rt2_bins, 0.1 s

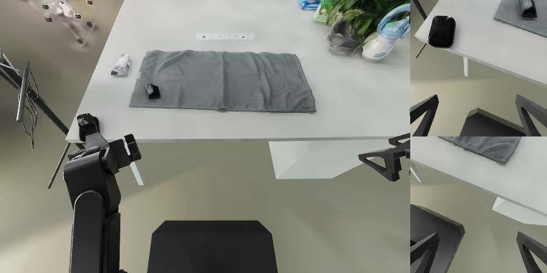R 402 -387 162, 52 24 -82, 42 -91 0, 99. L 427 281 106, 60 25 -76, 38 -93 -1, 99. Base. Camera 215 27 557, 49 1 -87, 0 -100 -1

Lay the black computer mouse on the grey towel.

0 128 128 128 128 128 128 3 128 128 128 128 128 128 2 132 127 128
